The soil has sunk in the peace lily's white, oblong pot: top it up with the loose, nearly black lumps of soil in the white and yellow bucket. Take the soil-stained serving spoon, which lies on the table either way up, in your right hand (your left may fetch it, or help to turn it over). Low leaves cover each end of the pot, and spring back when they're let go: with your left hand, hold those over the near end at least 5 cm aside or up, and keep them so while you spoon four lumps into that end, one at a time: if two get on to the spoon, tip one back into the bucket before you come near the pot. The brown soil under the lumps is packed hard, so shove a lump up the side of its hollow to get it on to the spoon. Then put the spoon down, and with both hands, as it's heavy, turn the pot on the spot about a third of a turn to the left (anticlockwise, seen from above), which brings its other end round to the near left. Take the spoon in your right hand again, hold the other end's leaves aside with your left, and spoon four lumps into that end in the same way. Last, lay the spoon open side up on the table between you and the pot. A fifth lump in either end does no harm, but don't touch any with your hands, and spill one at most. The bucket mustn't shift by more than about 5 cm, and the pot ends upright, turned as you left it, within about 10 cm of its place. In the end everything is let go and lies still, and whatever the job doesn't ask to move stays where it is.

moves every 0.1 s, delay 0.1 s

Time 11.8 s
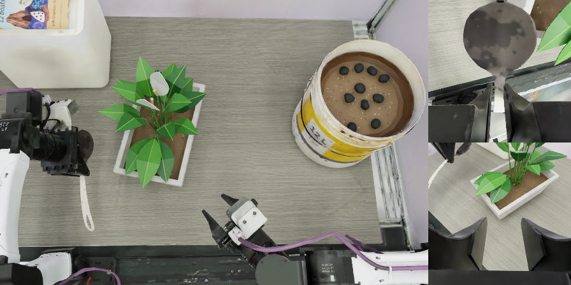C572 R507689288437519576576494564046 L435719310535592517593464502011

R491484492510501494500 L528486482498483489490
R488488490511500492500 L530483480500482488490
R488490490511500490500 L531482480500480487490
R490488492510500493500 L527486484499483489490
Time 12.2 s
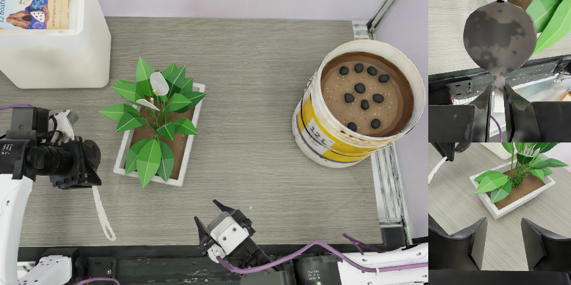C572 R503689285437519576573479565046 L443715303540589521588456518011

R488489491510500492500 L531485485500481487490
R488492490511499490500 L533485487499478486490
R490490491509500493500 L528490491499482488490
R488493490510499491500 L532487494499480487490
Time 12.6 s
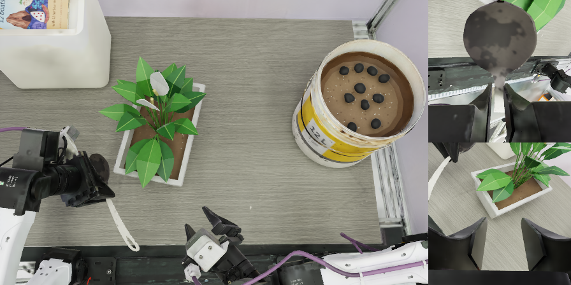C572 R498690281437520575567465566046 L452712295545586525580449532011

R488495491511499490500 L534486500498477487490
R491492494509500493500 L527490504499480490490
R490495493510499492500 L531488506499479489490
R491495495509499492500 L530486512500477488490
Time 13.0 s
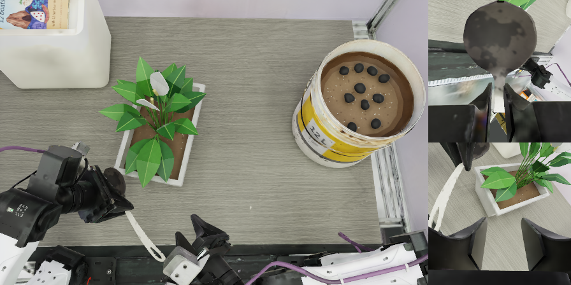C572 R493693278437522574559452564046 L462710289550582527570443544011

R490493494509499493500 L532486513500478488490
R490494495508500494500 L531486511501482489490
R493493497507500495500 L525485513502484490490
R495491498506501497500 L521486513504487491490
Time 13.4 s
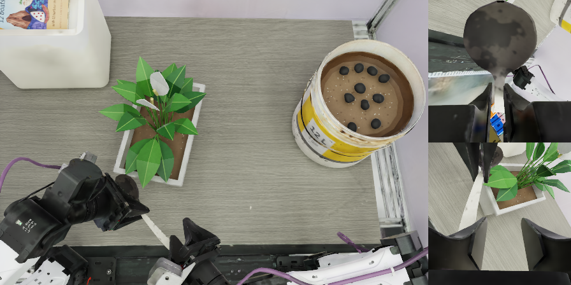C572 R490696276437524574551441562046 L471708286552580530559440554011

R496489498505501499500 L518488512504489492490
R496491498503500499500 L518486513505491492490
R496493497503500499500 L516486513505492492490
R497492498 L514487512505494493490
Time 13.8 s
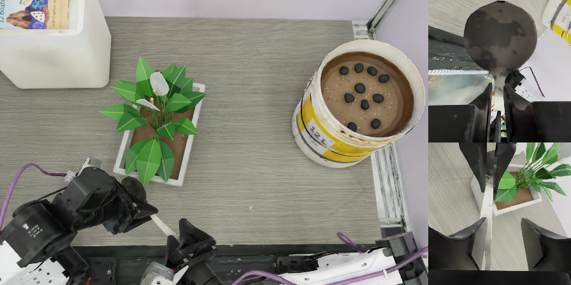C572 R488696276438524575549437560046 L475707286553578533553440559011

R497492498503500499500 L513487510505495493490
R498493497503500499500 L514488509505495493490
R498492497 L513488509505496493490
R499490498 L510490510506496495490
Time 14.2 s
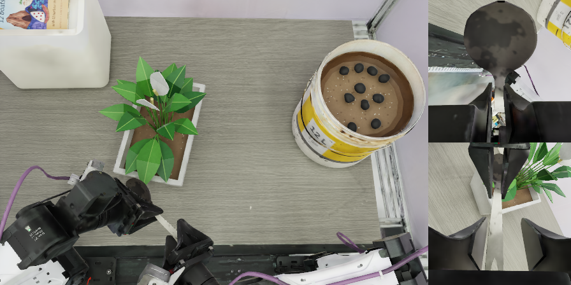C572 R487698276439525575546434559046 L479705285555577533549438561011

R500489498 L506491512506496496490
R500488498 L505492512506497497490
R500488498 L504492511506497497490
R500489498 L504492511506497497490
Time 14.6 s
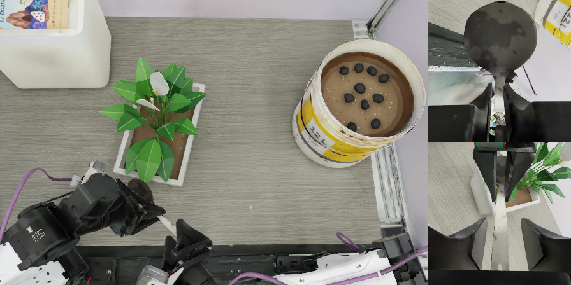C572 R487697276438524575546434559046 L479705285555576534548437561011

R501493500 L504492510506498497490
R502497501 L503495507504499498490
R502499501 L502498504
hold
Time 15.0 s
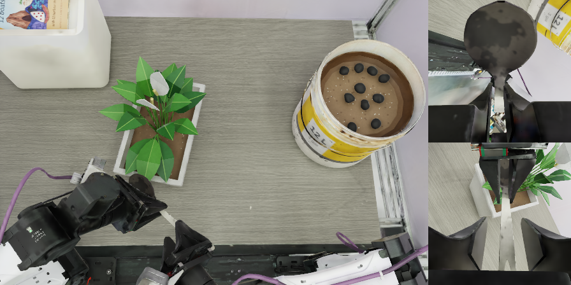C572 R487695275438523575547434559046 L480703288556573539545434560011

hold
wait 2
R498503507500499499500
R495506513
R495506513
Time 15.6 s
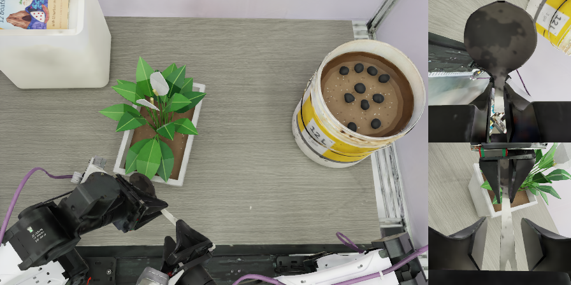C572 R487694276438522576547433558046 L480703288556573539545433559011

R495510515
R495514513498497498500
R494517513498496498500
R495514510498496499500
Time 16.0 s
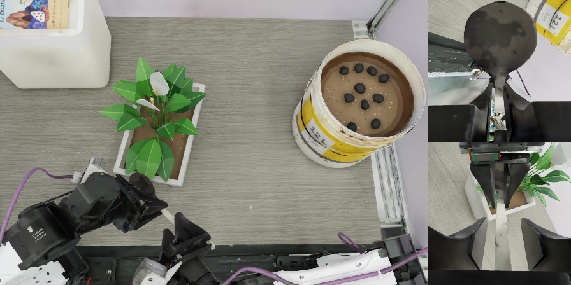C572 R486695280439522577548433557046 L480703288556573539545433559011

R496513507498496499500
R496512505498496500500
R497511507498497500500
R498513509498497500500
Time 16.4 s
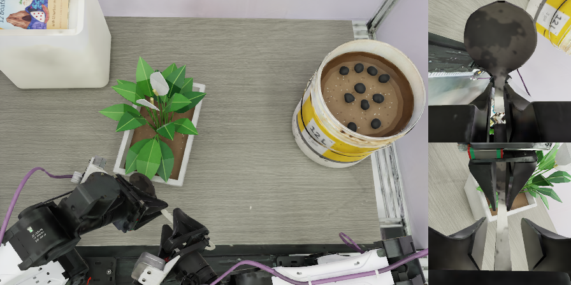C572 R485697282439523576546433558046 L480703288556573539545433559011

R498512509498497500500
R498510506498497500500
R498507504498497500500
R499505502498497501500
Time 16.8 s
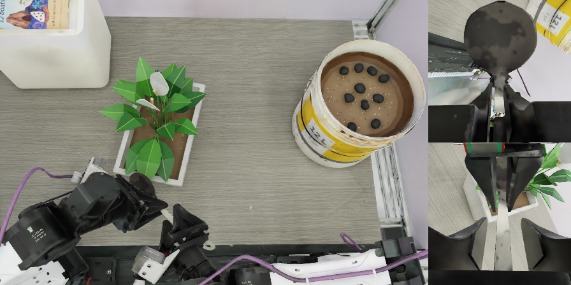C572 R485699284439523576546433558046 L480703288556573539545433559011

R499506502498498500500
R500506502
R500506502
R500505502
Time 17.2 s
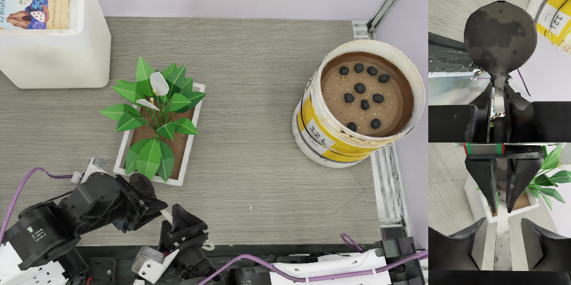C572 R485700284438524575546433559046 L480703288556573539546433559011

R500503501
hold
hold
R500499500500500501460
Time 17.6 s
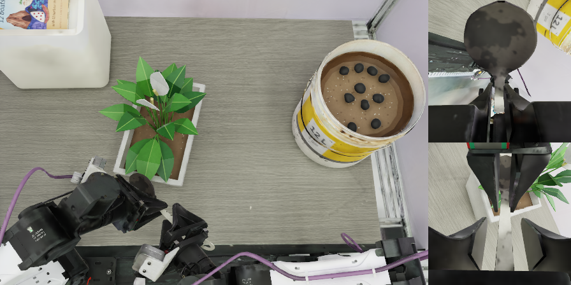C572 R485701284438525574544433560046 L480703288556573539546433559011

R500500500500500501460
R500500500500500501467
R501500500500500500486
R501500500500500500486
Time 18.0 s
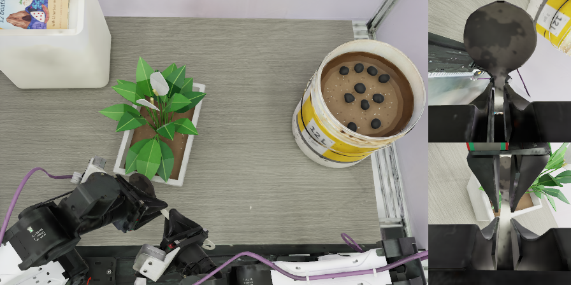C572 R485701284437524574545434560015 L480703288556573539545433559011

R501500500500500500486
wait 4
L500499499500500500530
L500499499500500500530
L500500500500500500527
hold
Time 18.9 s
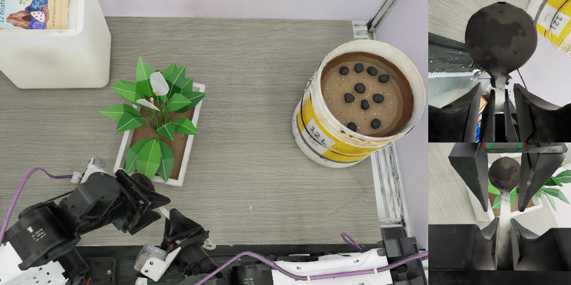C572 R485701284437524574545434560015 L480704288556573539546433559039

hold
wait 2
L493491495
L487483490
R514504503497503498490 L486483491502499499500
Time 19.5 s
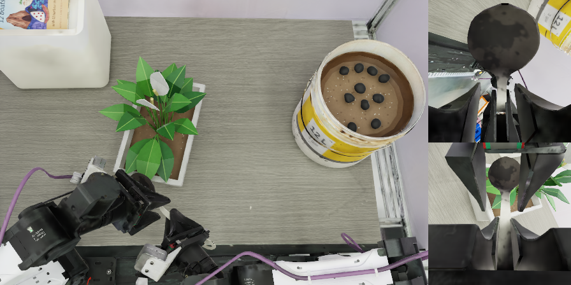C572 R485701284437524574545434560015 L480704288555574539546434559040

R528508506494506498490 L489481493505498497500
R542510508491509497490 L492487497507496497500
R540508508491509499490 L494492500506496498500
R543507510491509499490 L495497503506494499500
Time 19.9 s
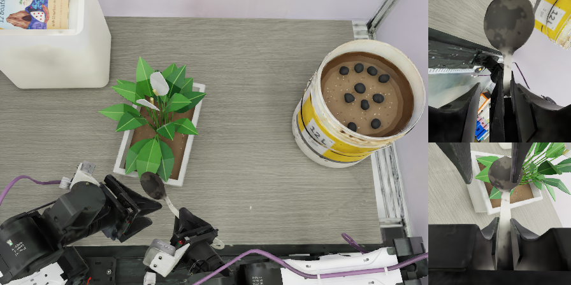C572 R491701285440529575546436562015 L476699284558570542544430556040

R544507511491509498490 L494501507505493499500
R549506513490509498490 L493503507506492499500
R541505510491507498490 L495501508506493498500
R541502509491506499490 L496501509507493497500
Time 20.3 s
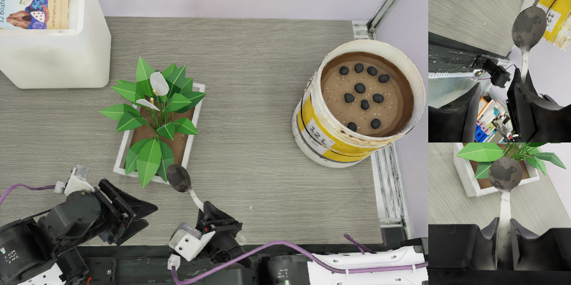C572 R504701289446534577552442562015 L474700284556568546543428554040

R540499509490505498490 L497501510508493496500
R543496510489505499490 L496502511509492496500
R536493508491504500490 L497499510508493496500
R533486508490504502490 L497500512509492495460
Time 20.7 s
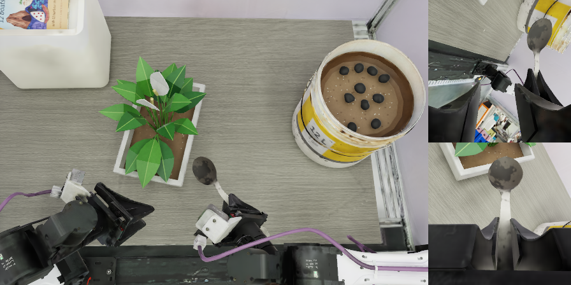C572 R517700293452541577556446563015 L472702284555565552541424551040

R532484508489503502490 L496502514509492495460
R534481510488504502490 L495505513510492495473
R536479512488504503490 L495505514510491494500
R535479511489502503490 L495505514511491494500
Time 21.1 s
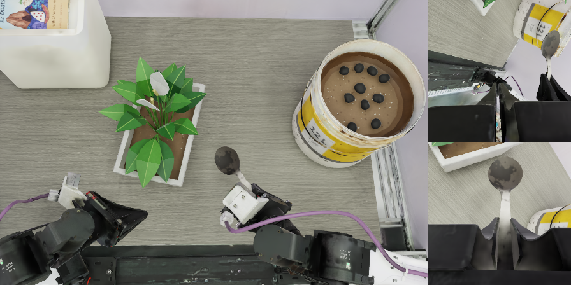C572 R530693299457547577564456563015 L470706285554560559538420547000

R530481510489500503490 L496505515511491494500
R528482511490498503490 L495505515511491494500
R525481512491497503490 L496504516511491494500
R524480513492497504490 L495505515511491494500
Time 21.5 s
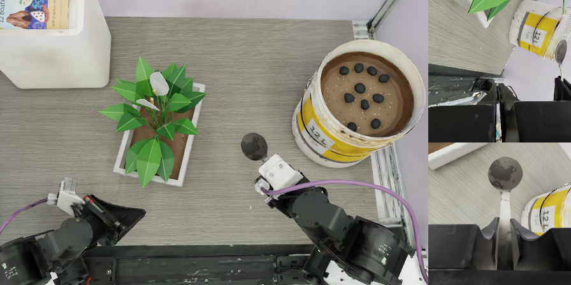C572 R541688304462552576571464560015 L468711287553555565534416542000

R511484507494494503490 L497500513509493494500
R509484508495494504490 L497500513509493494500
R509486512495495504490 L498500513509493494500
R517482520495500506490 L497505513510493495500
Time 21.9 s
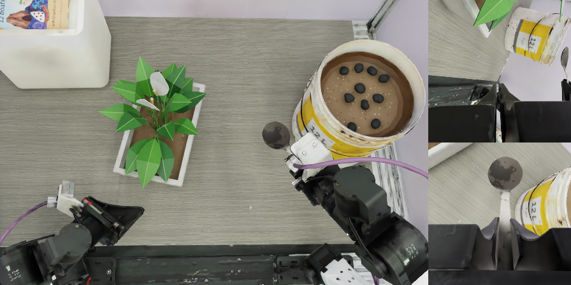C572 R551682308463554576576471558015 L467714289551549571530413538000

R514482517498500505490 L497503511509494496500
R512482516499499506490 L497502511509494496500
R514484517499499506490 L497501511510493496500
R523482521499503507490 L497505511511493496500
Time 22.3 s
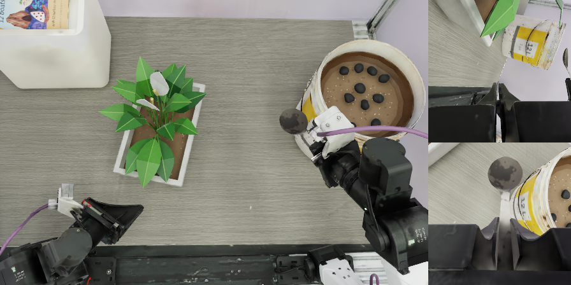C572 R559679315468557576582477552015 L466718290549543575527410534000

R519483519500502506490 L497503510509493496500
R517488519500500506490 L497502512509492496500
R519491519500500507490 L497500512510492495500
R526490522501503507490 L498503511510492495500
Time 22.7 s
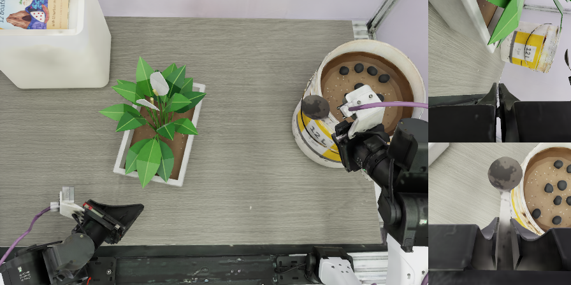C572 R569676321474557578589482543015 L466722292548538580525408529000

R522490519502502506490 L497501510509493495500
R521492519503501506490 L498499510509493496500
R523493519503501507490 L498499510510492495500
R530492522504503507490 L499502508510492496500
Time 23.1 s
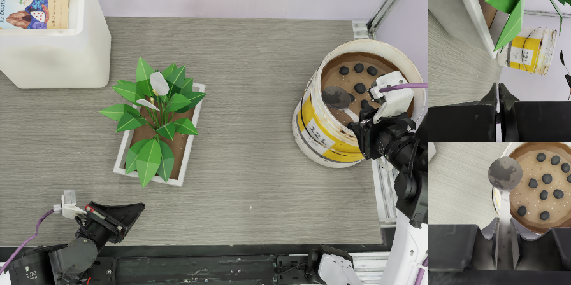C572 R580676326478557579593488534015 L466726293546531583522405523000

R525492521504503506490 L499501507509493496500
R523495520505501505490 L496495508507493496500
R520494518505500504490 L495491509505493496500
R521493517506500503490 L495491508503495497500
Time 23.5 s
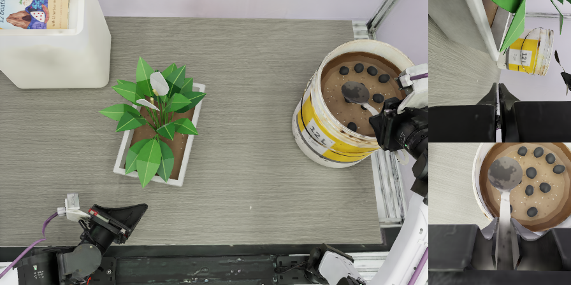C572 R590678330482557580597495525015 L467728293545525586521404518000

R515493516505499502490 L497494506502496498500
R511493515506498501490 L497496505502496498500
R509492513506497501490 L498496504502497498500
R511491513506498501490 L498498503
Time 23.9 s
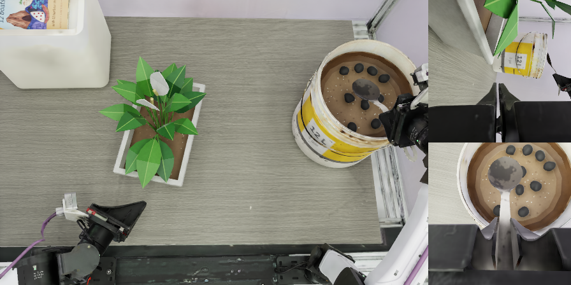C572 R596679332484557580598498521015 L466726294543523587518403517000

R511493513505498501490
R509493513505497501490
R507492512505497500490
R507490511506497500490
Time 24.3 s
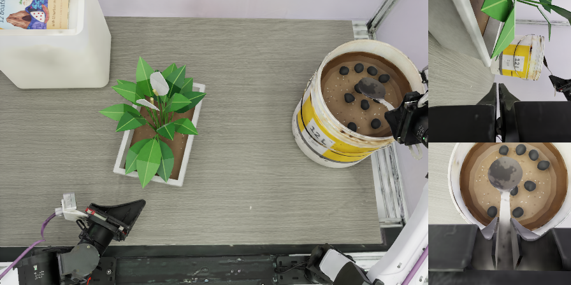C572 R600680333485557581598499519015 L466726295542522588517403516000

R507490512506497500490
R505491511506497500490
R503491511505497500490
R500490509505496500490
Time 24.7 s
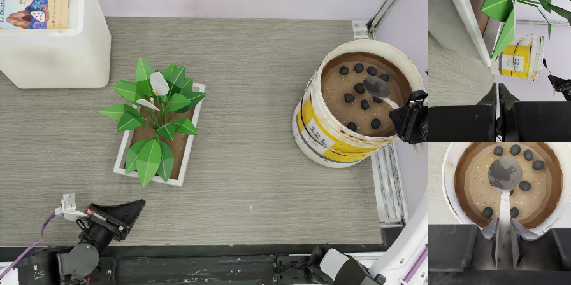C572 R602681334486557581598500517015 L466726295542521588517403516000

R499490509505496500490
R499490508505496500490
R498491508505496500490
R499492507504497499490
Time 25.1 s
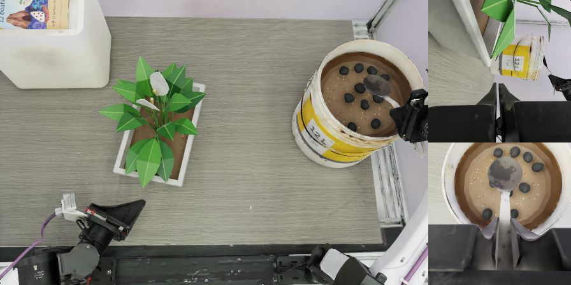C572 R602680335485556582598500518015 L466726295542521588517403516000

R499494505503498499490
R500496503
hold
hold
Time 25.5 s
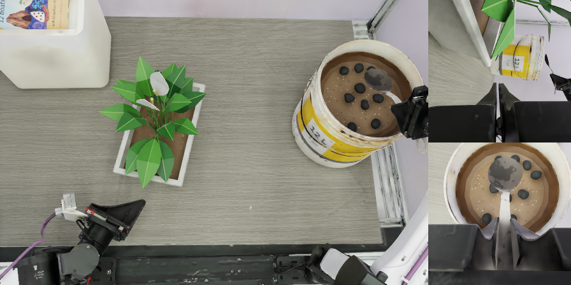C572 R602678337484553583598499520015 L466726295542521588517403516000

hold
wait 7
R502502504499507495490 L500508501503497507500
R504503509499514491490 L500515503506494514500
R498506511498520485490 L500523506509492520500
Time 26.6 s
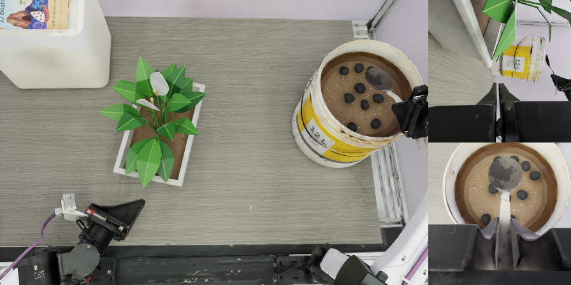C572 R602678337486554583598497519015 L466727295540522589519403515000

R491508508498524483490 L499524508511491523500
R490508505496527480490 L499516516507494514500
R494506504496529479490 L501508521501499505500
R499508505494530479490 L505497521495506494500
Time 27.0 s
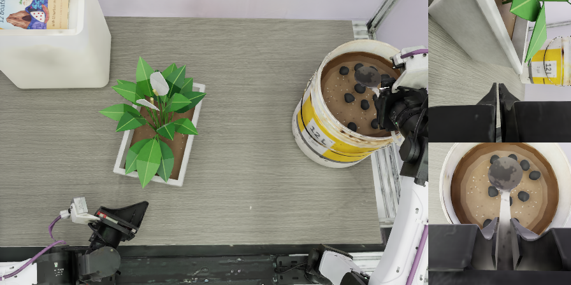C572 R594681341503558581598481510015 L465738297530526592542410512000

R501514505492530480490 L512492516490514487500
R501518506490529481490 L523487510487521483500
R500519506488527482490 L529485507486526482500
R495514509489523484490 L533476509492525484500
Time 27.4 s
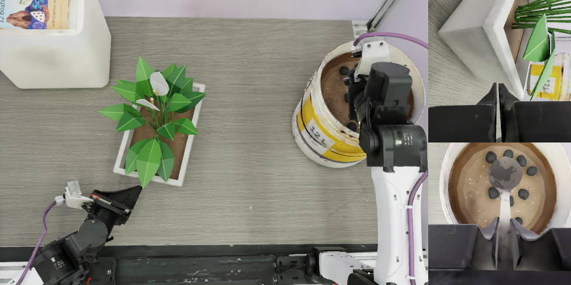C572 R587686345526563573593464497015 L461740306529534589535409524000

R491511512490519485490 L535462512500523483500
R497506505493515489490 L535442512511519482500
R504503496496512492490 L530431513518514483500
R512498488498510494490 L522426514520511484500
